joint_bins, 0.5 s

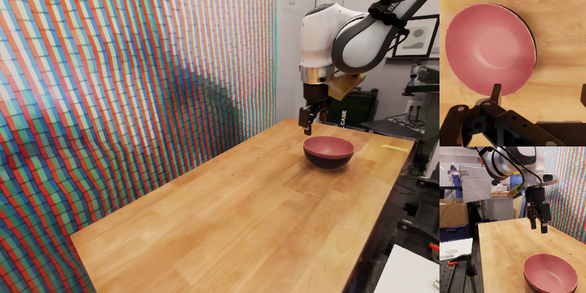R joints 11 6 -5 -137 -21 142 23, 505 15 176, 4 -23 -97, 1 97 -23, 83. Camera 184 680 460, 70 -56 -43, -65 -75 -8

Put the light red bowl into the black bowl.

129 129 127 129 129 127 127 255
